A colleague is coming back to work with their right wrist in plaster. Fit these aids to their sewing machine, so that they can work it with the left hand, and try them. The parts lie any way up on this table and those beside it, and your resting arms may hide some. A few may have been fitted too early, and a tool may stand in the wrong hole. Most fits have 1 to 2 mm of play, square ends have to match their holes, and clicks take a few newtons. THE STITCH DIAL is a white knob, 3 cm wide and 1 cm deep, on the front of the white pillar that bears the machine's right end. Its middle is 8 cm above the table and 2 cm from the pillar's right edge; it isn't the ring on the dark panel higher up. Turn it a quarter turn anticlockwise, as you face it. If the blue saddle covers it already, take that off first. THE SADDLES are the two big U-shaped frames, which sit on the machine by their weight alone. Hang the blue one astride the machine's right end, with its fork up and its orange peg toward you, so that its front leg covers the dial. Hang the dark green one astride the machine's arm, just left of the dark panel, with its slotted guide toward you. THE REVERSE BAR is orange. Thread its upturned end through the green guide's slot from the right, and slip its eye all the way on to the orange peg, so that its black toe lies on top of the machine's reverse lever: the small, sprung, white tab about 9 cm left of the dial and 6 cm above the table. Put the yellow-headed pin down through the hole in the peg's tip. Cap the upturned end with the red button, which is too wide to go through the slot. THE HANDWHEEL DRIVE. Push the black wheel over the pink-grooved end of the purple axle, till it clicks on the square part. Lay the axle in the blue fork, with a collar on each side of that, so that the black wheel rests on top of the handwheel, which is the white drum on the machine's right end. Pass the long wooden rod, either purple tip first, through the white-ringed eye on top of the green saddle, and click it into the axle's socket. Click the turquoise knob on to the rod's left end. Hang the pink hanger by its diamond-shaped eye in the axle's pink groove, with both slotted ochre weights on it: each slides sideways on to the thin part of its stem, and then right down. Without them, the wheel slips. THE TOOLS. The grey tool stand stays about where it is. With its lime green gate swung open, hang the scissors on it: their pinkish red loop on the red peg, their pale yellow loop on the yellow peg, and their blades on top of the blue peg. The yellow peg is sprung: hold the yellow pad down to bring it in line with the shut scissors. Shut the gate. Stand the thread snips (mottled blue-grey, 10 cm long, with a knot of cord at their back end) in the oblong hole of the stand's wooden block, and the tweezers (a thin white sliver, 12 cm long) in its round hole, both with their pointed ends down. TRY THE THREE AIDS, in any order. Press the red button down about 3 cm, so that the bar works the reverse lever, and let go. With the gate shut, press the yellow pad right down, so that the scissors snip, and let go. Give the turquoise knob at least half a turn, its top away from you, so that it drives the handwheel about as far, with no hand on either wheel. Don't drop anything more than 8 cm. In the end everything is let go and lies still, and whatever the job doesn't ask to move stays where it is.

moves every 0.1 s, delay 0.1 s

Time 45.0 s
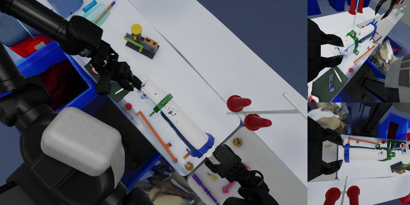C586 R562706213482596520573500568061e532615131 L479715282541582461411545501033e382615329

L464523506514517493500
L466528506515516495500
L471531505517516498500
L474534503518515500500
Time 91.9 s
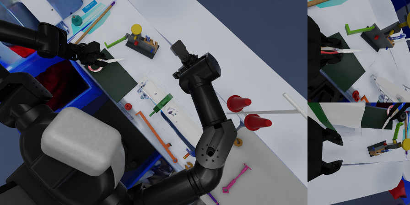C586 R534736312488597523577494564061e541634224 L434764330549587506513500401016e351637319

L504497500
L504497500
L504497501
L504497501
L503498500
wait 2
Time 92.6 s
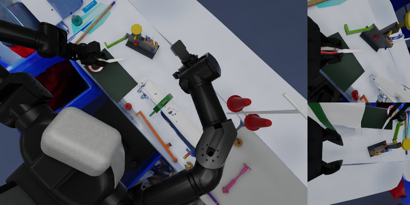C586 R534736312488597523577494564061e541634224 L435763330549587506512500401016e352637319

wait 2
R492496507504499500495 L509498501505502499490
R483493514507498501495 L517497501510503498490
R469489523512497503486 L530495498515505497490
R462486529515496504488 L538495497519507496490
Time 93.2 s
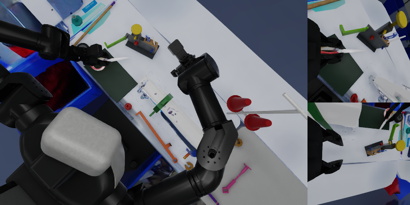C586 R530734316487594531576489564057e541634224 L439762332551585515510512401016e352641319

R456484531516495505480 L546492496521508494490
R456484533516495505485 L546492496522507495490
R456485532516495505479e501521499 L545493496522507495490
R457485532516495505485e500524501 L546492496522507494490
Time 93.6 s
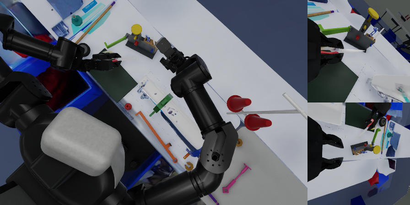C586 R513727330480583551572478565036e543638222 L456759333558573536501544410016e354657319

R454484532516495506480 L541494495522507495490
R455484533517495505486 L538496493521507495490
R454485532517495505484 L532498495522507495490
R457487530515496504489 L528499496522507496490
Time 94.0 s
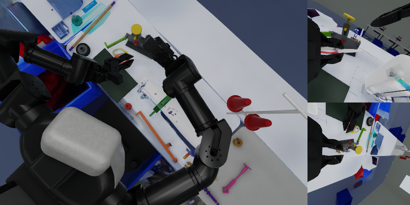C586 R496719344470566569570466563014e541647224 L473754333568552552497572431016e360677315

R464489527513496504488 L521502495522507497490
R468490525512496504494 L518501496523507496490
R478499518509498502500 L510504496523507497490
R481505513507499502500e489523506 L505504496523507497490
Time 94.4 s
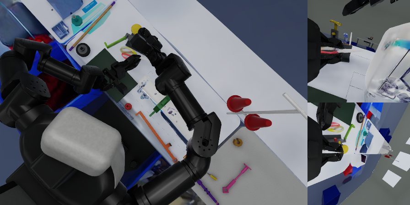C586 R482714355463550578568458559000e537654228 L483752333577527558498592460016e366688311

R490513507503500501500e492522502 L501504497521507497490e505514489
R496518502 L499505497519506497490e504513490
R499510500 L498506501516504498490
R499504499 L501505502513504499490
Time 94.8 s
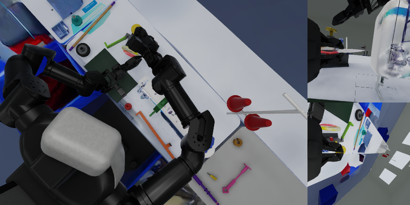C586 R479719358463547580569456558000e534661229 L484752332583505556501599490016e369693308

L507501512509503499490
L511501520505502500490
L512499520
L510498517
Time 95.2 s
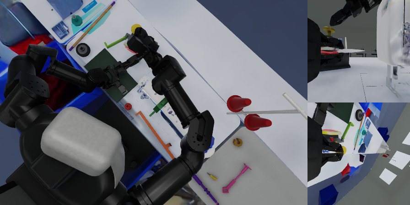C586 R479719358463547580569456558000e534662229 L486753338585499553501600500016e372694308

L506499509
Re499505499 L502499504
Re499505499
hold
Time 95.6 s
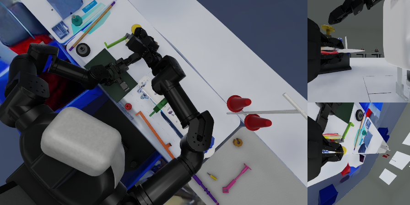C586 R478719358462547580568456558000e533662229 L488753341585498553501600501016e374694309

hold
hold
R501505501 L501499501500499499490
R501510501 L501498502
R501515500 L501497503500498500490
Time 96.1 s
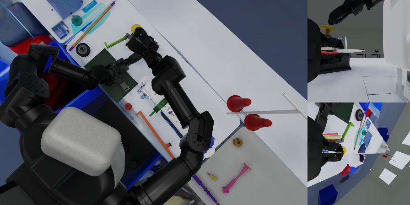C586 R479720358462546580569456558000e533663229 L489753341585498553502600501016e374695309

R500516499 L501498504
R500516500 L502498502
R500518500
R500520498
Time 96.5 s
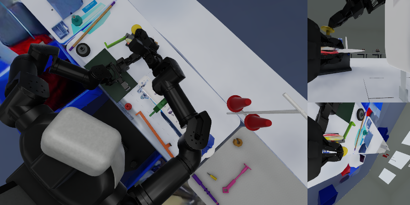C586 R479724358462545581569455557000e532666229 L489752342584498554501600501016e375695309

R501520497
R501515497e496512498
R501511497e497509497
R501507498
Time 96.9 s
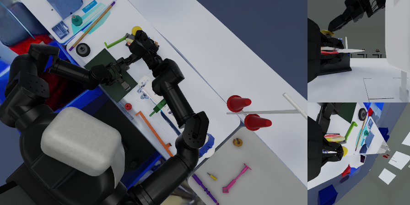C586 R479728359462545581568455557000e530669229 L489752342584498555502600501016e375695309

R501506498
R501507498
R501506498
R500504498
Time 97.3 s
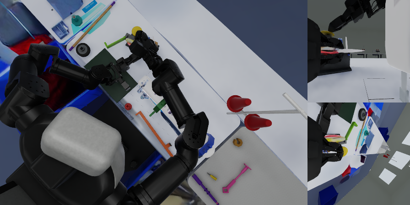C586 R479729358462546580569456558000e530670229 L489752342584498555502600501016e375695309

R500502499
hold
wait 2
L501501502
L502501504
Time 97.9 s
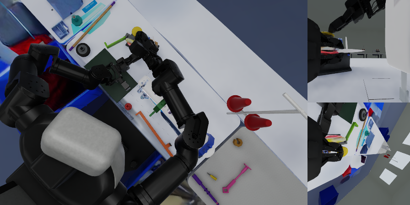C586 R479730358462546580569456558000e530670229 L489752342584498555502600501016e375695309

L502502505
L502502505
L502501504500499500490
L502501505
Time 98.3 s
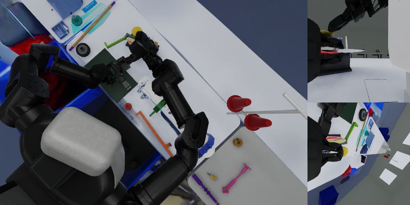C586 R479730358462546580569456558000e530670229 L490752344584498555502600501016e376695309

L501501504
L500501504
L501501504
L502501505
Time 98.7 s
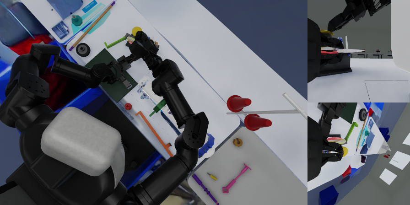C586 R479730358462546580569456558000e530670229 L491752345583498555502600501016e376695309

L501500504
L501501504
L501503504
L502503505
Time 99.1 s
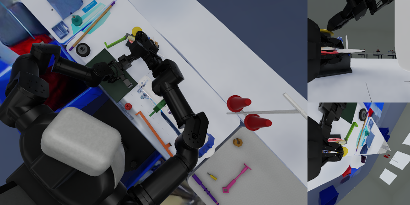C586 R479730358462546580569456558000e530670229 L492752347583498555502600501016e377695310

L501502503
hold
hold
hold
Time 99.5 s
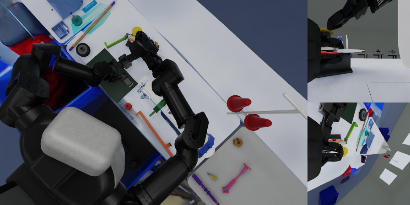C586 R479730358462546580569456558000e530670229 L492753347583498555502600501016e378696310

L499501501500500500535
L500501501500500500535
L500501500500500500530
L500501499499500500514
hold
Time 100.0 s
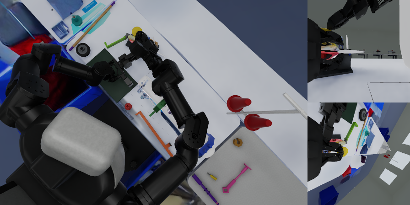C586 R479730358462546580569456558000e530670229 L492753348583497555502600501048e378696310

hold
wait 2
L491501494
L483501488
L478501487500501502500
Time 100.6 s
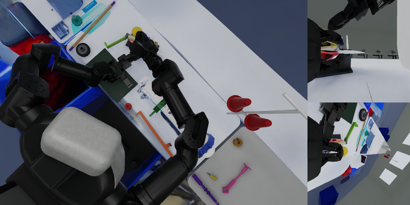C586 R479730358462546580569456558000e530670229 L490752346583497555503600501050e376694310

L478500488500502503500
L475492495499507508474
L473485501498511514474
L470476510499513517460
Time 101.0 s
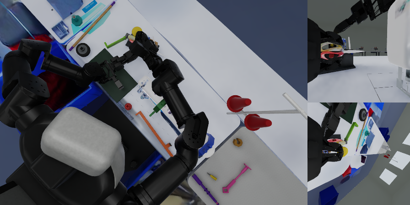C586 R479730358462546580569456558000e530670229 L481751343587506549494600498038e367685313

L470471510498515519468
L468473512498516520480
L468475514499516519500
L468481516499516519500
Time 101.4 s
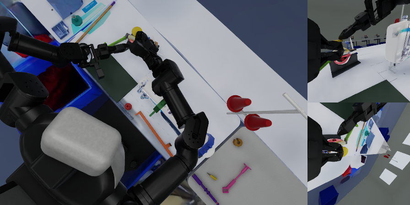C586 R479730358462546580569456558000e530670229 L468743345590534527465594498000e354657319

L469485517499515519500
L469492519500515520500
L470496519500515519500
L471500519499514518500
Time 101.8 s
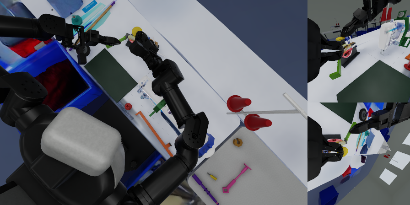C586 R479730358462546580569456558000e530670229 L455741348579561504439579506000e350641318

L472504519499514518500
L479505517500512515500
L485505515500510511500
L491513510500506507500
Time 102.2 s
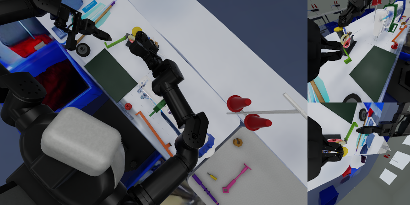C586 R479730358462546580569456558000e530670229 L442744353560579488423562518000e352644320

L497520508500502503500
L500520500
L502517497
L506511487
